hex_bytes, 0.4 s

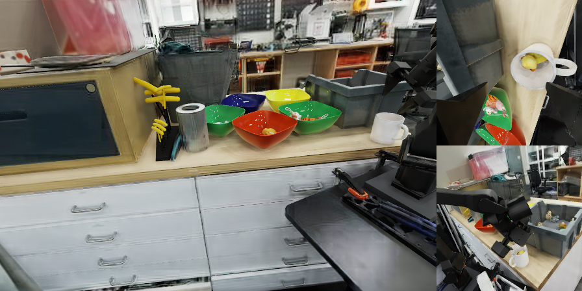R 552 254 674, -22 89 41, 5 43 -90, 83. Camera 393, -4 48 87, 100 8 0

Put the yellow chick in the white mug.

7DE792730800800800005
